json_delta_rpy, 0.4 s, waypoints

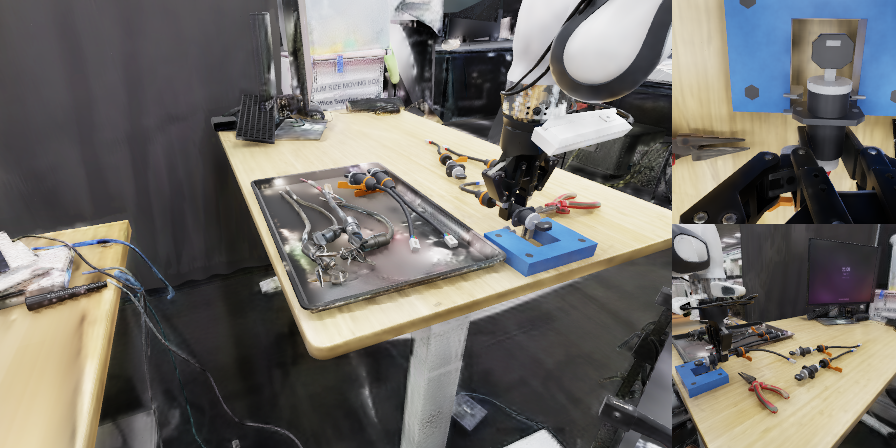R 439 -74 47, 1 -8 -100, 35 93 -7, 27. Camera 206 534 346, 66 -58 -48, -67 -74 -3

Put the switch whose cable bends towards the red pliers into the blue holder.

{"arm": {"position": {"x": 1.5, "y": -1.3, "z": -4.0}, "rotation": {"roll": 0.1, "pitch": 0.7, "yaw": 0.2}, "grip": 0.00}}
